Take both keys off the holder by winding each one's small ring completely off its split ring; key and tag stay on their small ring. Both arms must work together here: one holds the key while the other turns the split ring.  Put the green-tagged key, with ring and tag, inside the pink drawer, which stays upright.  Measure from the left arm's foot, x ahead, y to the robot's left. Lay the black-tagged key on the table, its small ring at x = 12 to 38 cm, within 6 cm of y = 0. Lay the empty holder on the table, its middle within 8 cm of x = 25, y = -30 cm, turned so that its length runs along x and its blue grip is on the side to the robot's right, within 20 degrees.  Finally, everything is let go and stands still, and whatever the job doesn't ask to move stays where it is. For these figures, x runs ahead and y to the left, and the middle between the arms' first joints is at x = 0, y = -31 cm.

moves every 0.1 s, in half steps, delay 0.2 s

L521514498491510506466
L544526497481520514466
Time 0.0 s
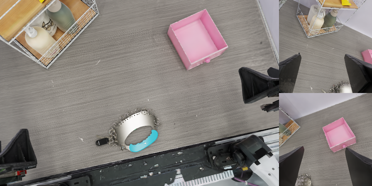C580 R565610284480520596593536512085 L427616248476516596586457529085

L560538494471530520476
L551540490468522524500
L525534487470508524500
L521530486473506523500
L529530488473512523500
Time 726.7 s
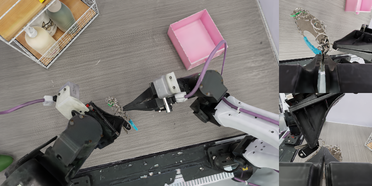C580 R489633263406489468469493595002 L486637258529575559572442538005

R505462546507522514498 L455572443470502524497
R505462546507522514498 L455572443470502524497
R504462548507522514498 L455572443470502524497
R505462546507522514498 L455572443470502524497
R505462546505522513498 L455572443470502526497
R504462548505524513498 L455574443470502526497
R503464546508524512498 L464564447471504520497
R499464545508524510498 L471556451474508517497
R500470537507520508498 L476548460479506514497
R500478529505516505498 L482538470483506511497
R499484524504512503498 L485532476486504509497
R500488518502510502498 L488526481491504506497
R499490516500508500498 L491520486493504505497
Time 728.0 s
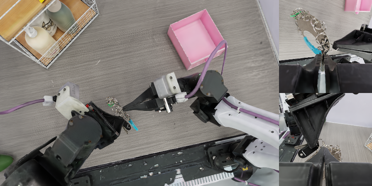C580 R489632263406488468469492595002 L486637258530575559572442538004

R499490516500510500498 L491520486493504505497
R499494512500508500498 L490518488493502505497
R500496510498506498498 L491514492495502503497
R501500506498504498498 L493510496498500502497
R499502504497504495498 L494506499500500500497
R500504502497502495498 L496504501
R500504502497502495498 L496504501
R499504504497502495498 L496504501
R499502504497504495498 L496504501
R499502504495504495498 L494504501
R499502504495504495498 L494504501
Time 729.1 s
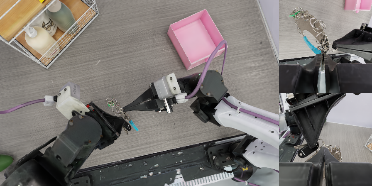C580 R489633263406489467468491594002 L486637258531575559572442537004

L494504501
R499498504 L493504503
R499498506 L493504503
R499498506 L493504503
R499498506 L493504503
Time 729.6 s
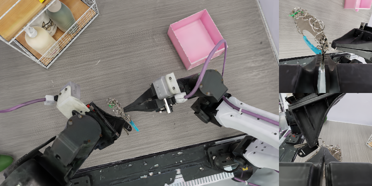C580 R489633263406490468468493595002 L487637258532575558572441537004

R497498504 L493502503
R498496502 L494502501
R500496502 L496502501
L496502501
hold
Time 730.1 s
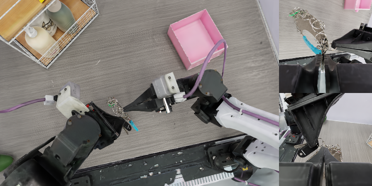C580 R489633263405491469469494595002 L486637258532575558572441537004

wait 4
R501494496500500498498 L500492500500500498497
R504490491497502493498 L504482503501502496497
R504480489497504495498 L504470499499504496497
R505470485498506498498 L507460495497504495497
R505460485498506508498 L506448491495504497497
R507460485493508513498 L506448489490504498497
R507462485490508518498 L509448488488504498497
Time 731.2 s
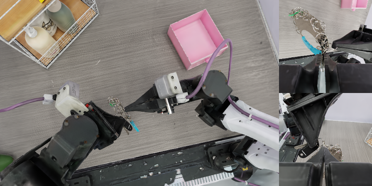C580 R490631263404492473473496596002 L487635258534574558571439535004

R508462481485508521498 L511446486486504497497
R513460478484510525498 L514444482486506497497
R513456478484512527498 L516440481485506495497
R515454479486512528498 L518438481485506493497
R515454479486510528498 L518438483486506491497
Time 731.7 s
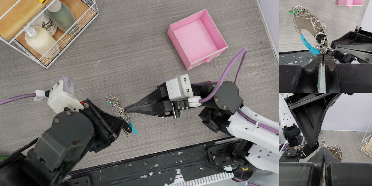C580 R491622262404481480480496598002 L487625257534575556572440536004

R513458478488510528498 L518442483488506491497
R513460478488510526498 L518444483488504491497
R512464480489508524498 L520448482488504491497
R512466482489508524498 L521450486488504491497
R512474484492506521498 L521458488488504491497
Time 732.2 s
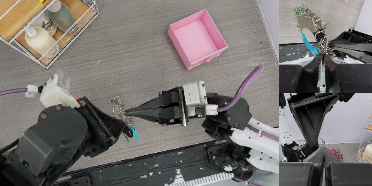C580 R493611259408463491490500600002 L489613255537578551572441537004

R510480484492504519498 L519466486487504493497
R509490486494502511498 L519476488489502492497
R509496488494500507498 L519484490491502492497
R507504487 L516490491491502492497
R506506489 L516492491491502492497
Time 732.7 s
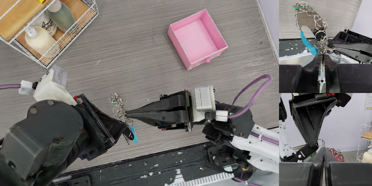C580 R493606258412453497495502600002 L489607254538579548572442538004

R504508489 L516492493493502492497
R504508489 L516492493493502492497
R504508491 L515492495495502495497
R502506492 L513490497497502495497
R499506496 L511492498
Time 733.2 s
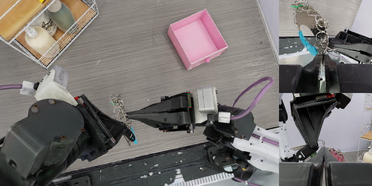C580 R494605258412452498496503600002 L490607253539580546572442539004

R497506495 L508494500
R497508495 L506496499
R496508497 L506496501
R496508497 L504496501
R496508497 L504496501
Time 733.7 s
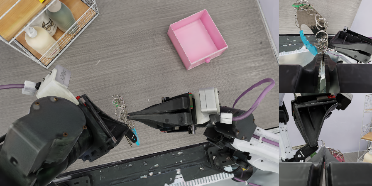C580 R495605257413451498496504600002 L491607253540580544571442540004

R496508497 L504496501
R496508497 L504496501
R496508497 L504496501
R496506497 L504496501
R496506499 L504496503
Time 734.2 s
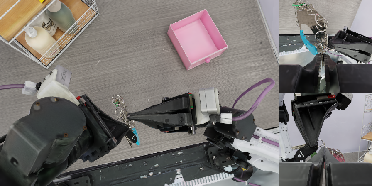C580 R495605257413451498496504600002 L491607253540580544571442540004

R496506499 L504496503
R496506499 L502496502
R496506499 L502496502
R496506499 L502496502
R498506500 L502496502
R498504500 L502496502
R498504500 L502496502
R498504500 L502496502
R498504500
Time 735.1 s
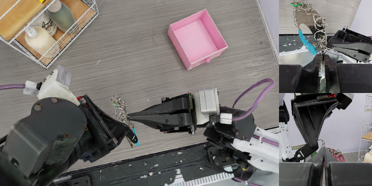C580 R495605257413451498495504600002 L491606252540580544571442540004

R498504500
R498504500
R498504500
hold
L497496504
L497494504
L497492505
L497490505
L497488505
R498504502 L496490507
R498504502 L496494507
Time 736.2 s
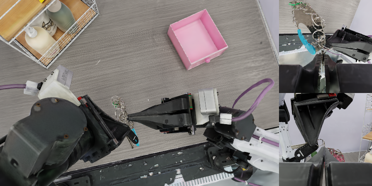C580 R494606257413451497495504600002 L492606252541580544571442540004

R498504502 L496494507
R498504502 L496494507
R498504502 L496494507
R500504502 L496496507
R498504502 L496496507
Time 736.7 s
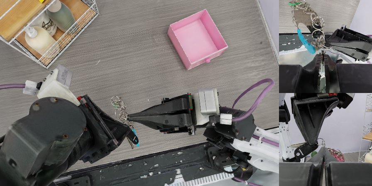C580 R495605257413451497495503600002 L492605252541580544571442540004

R498504502 L499496506
R498504502 L499496506
R500504502 L499496504
L499496504
L499496504
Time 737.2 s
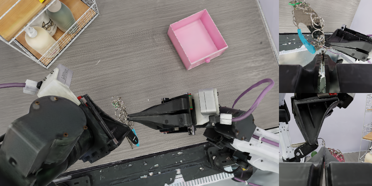C580 R494605257413451497495504600002 L492605252541580543571442539004

L499496504
L499496504
L499500504
L499506504
L499506504
L499506504
L499506504
L499506504
L500504502
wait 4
